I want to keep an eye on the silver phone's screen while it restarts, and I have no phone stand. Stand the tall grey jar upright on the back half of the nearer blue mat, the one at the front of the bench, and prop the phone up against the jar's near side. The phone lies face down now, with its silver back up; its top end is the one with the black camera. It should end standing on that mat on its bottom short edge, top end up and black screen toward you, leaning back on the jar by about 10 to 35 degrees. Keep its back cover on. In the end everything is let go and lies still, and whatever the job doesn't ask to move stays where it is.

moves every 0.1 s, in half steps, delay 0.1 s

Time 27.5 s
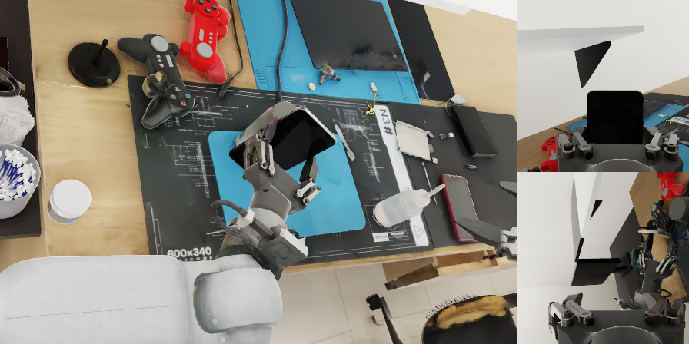C552 R617587304411532532531595493089e668495223 L593639344538515591591513460077e475624263

L499562488471488489490e524526476
L503536490482494494490e515516485
L504514494494498497490e507506493
L504502498
L506500497
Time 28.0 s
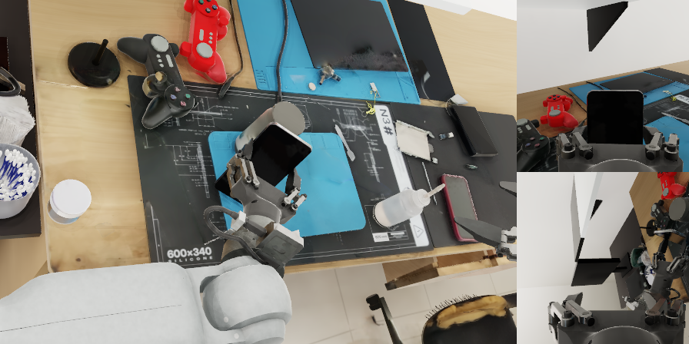C552 R617587304411532532531595493089e668495223 L592651343532530590594501466077e479629259

L506500495
L506500495
L506500495
L506500497
L504500496
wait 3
